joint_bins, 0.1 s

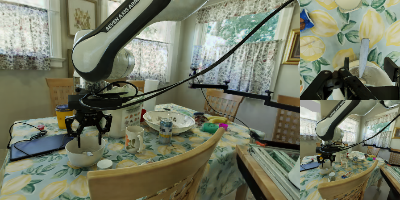R joints 16 42 -18 -95 17 135 44, 682 9 121, -1 1 -100, 81 59 0, 60. Camera 424 453 384, 15 -97 -21, -98 -17 7

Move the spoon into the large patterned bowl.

126 132 130 130 129 131 127 175
